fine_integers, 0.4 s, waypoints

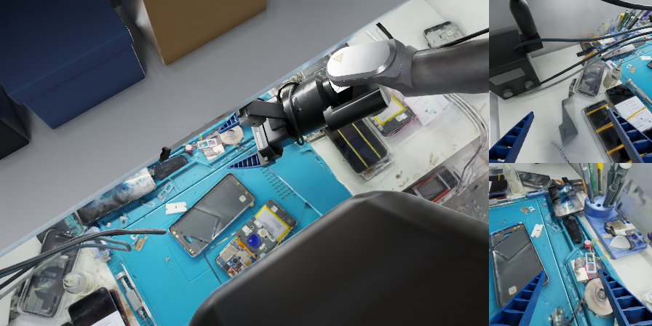R 394 -136 37, 27 77 -58, 94 -33 1, 73. L 249 409 155, 76 -33 -56, -40 -91 -1, 101. Camera 138 0 793, 27 -18 -95, -56 -83 0
39403,-13561,3740,-19545,-13923,-10195,7273,24896,40925,15544,25684,-5501,13605,10100

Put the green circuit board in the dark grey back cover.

44055,-22158,3867,-23178,-9891,-11909,6156,24896,40925,15544,25684,-5501,13605,10100
